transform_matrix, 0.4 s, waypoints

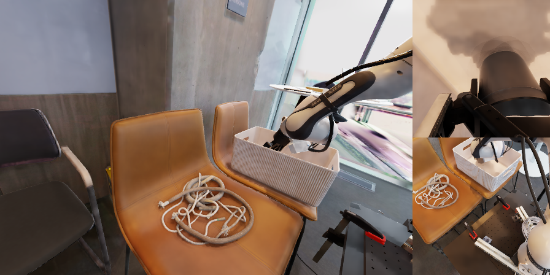R 704 -258 17, 39 -3 -92, 21 97 6, 74. Camera 426 483 407, 62 -67 -41, -69 -71 12
matrix: -0.894 0.213 0.393 0.704 0.221 0.975 -0.025 -0.258 -0.389 0.064 -0.919 0.017; gripper: 0.074

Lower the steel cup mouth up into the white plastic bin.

matrix: -0.894 0.217 0.393 0.703 0.226 0.974 -0.025 -0.258 -0.388 0.066 -0.919 0.020; gripper: 0.034
